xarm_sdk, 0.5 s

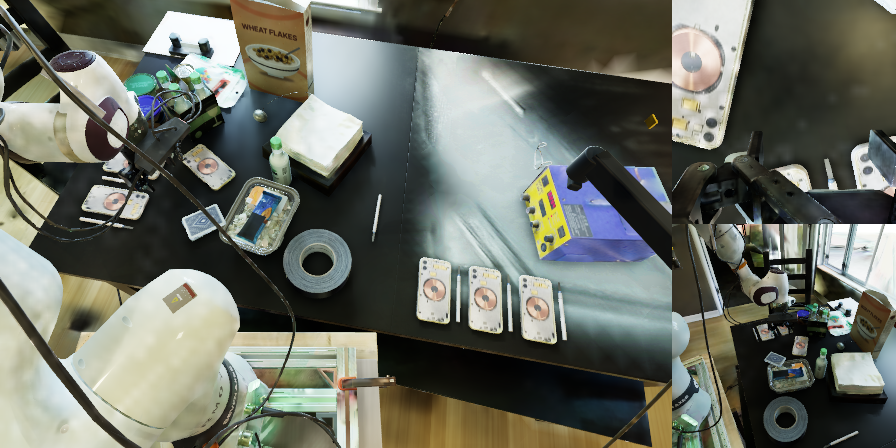R 489 216 54, 2 -2 -100, -90 43 -2, 78. Camera -10 -188 809, 44 -3 -90, 0 -100 4
arm.set_servo_cartesian([488.6, 216.0, 53.6, -178.7, -0.5, -115.8])
arm.set_gripper_position(752)

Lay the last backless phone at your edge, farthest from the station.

arm.set_servo_cartesian([556.2, 124.9, 50.2, -180.0, -0.5, -130.6])
arm.set_gripper_position(846)
